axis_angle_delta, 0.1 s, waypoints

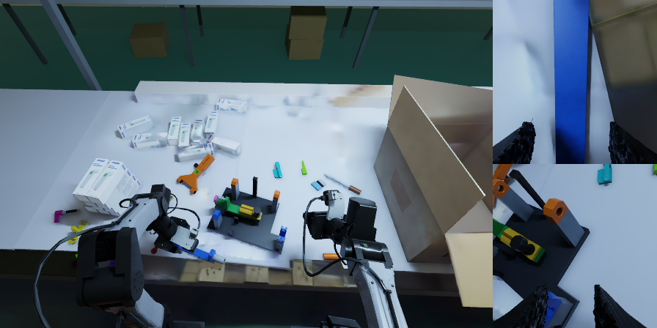R 303 -180 185, 67 42 -61, 26 -90 -34, 33. L 257 228 40, -6 -25 -97, -94 33 -2, 52. Camera -53 -8 872, 62 3 -78, 4 -100 -1

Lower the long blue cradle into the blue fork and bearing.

right position: 0.1 0.0 0.0; rotation: 0.22 -0.58 -0.78 0.3; gripper: 3.3
left position: 0.0 -0.6 -1.6; rotation: 0.12 0.98 0.15 1.3; gripper: 5.3
